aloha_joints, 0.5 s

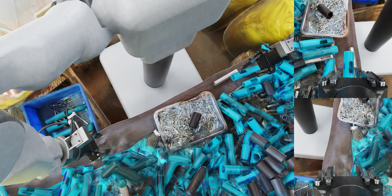R joints -96 -61 -11 126 33 30 8, 227 -330 130, 10 36 -93, 99 10 14, 51. L joints 140 -6 -81 -127 -18 16 55, 228 240 98, -3 -42 -91, -100 6 1, 28. Camera 274 -195 973, -15 7 -99, 45 89 0
[2.437, -0.101, -1.408, -2.222, -0.308, 0.285, 0.966, 0.31, -1.678, -1.059, -0.185, 2.196, 0.582, 0.530, 0.134, 0.59]

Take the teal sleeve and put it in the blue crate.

[2.428, -0.100, -1.420, -2.235, -0.314, 0.295, 0.972, 0.00, -1.678, -1.059, -0.185, 2.196, 0.583, 0.530, 0.134, 0.59]
